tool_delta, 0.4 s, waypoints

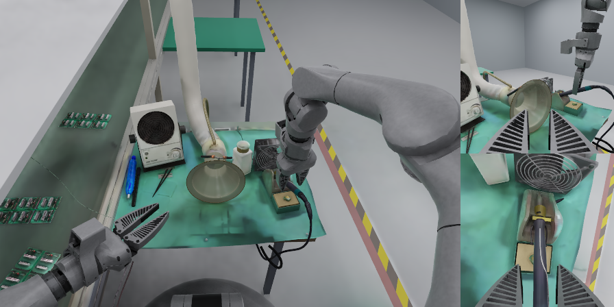R 206 704 620, 10 98 18, 93 -15 33, 50. L -156 624 448, 63 14 77, 77 0 -63, 29. Camera 816, 2 68 73, 100 -3 0

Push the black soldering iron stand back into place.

R502500433500500501501 L500500499500500500502
